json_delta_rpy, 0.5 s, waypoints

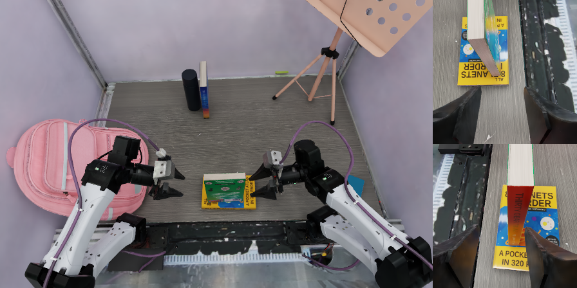R 119 -89 173, -4 97 -25, 100 3 -4, 52. L 106 132 230, -3 -90 -43, -100 5 -3, 45. Camera -188 6 964, 51 2 -86, -2 -100 -4

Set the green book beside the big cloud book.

{"right": {"position": {"x": 9.5, "y": -1.7, "z": 9.1}, "rotation": {"roll": -0.6, "pitch": -2.8, "yaw": -2.1}, "grip": 0.62}, "left": {"position": {"x": -4.2, "y": 5.4, "z": 4.0}, "rotation": {"roll": 0.6, "pitch": 1.5, "yaw": 1.1}, "grip": 0.51}}
